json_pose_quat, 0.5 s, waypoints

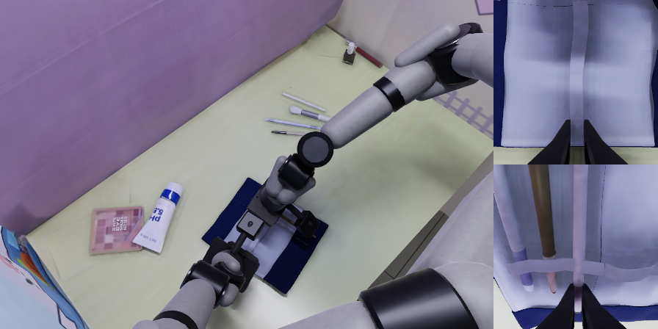R 347 -5 22, 26 5 -96, -16 99 1, 5. L 301 107 24, 8 -50 -86, -99 -17 0, 10. Camera 103 303 889, 35 -37 -86, -72 -69 0
{"right": {"position": [0.347, -0.005, 0.022], "rotation": [0.133, -0.081, 0.988, 0.014], "gripper": 0.005}, "left": {"position": [0.301, 0.107, 0.024], "rotation": [0.170, 0.738, -0.621, 0.201], "gripper": 0.010}}

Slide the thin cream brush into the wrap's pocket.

{"right": {"position": [0.337, -0.006, 0.020], "rotation": [0.131, -0.081, 0.988, 0.013], "gripper": 0.000}, "left": {"position": [0.302, 0.107, 0.024], "rotation": [0.170, 0.739, -0.622, 0.195], "gripper": 0.000}}
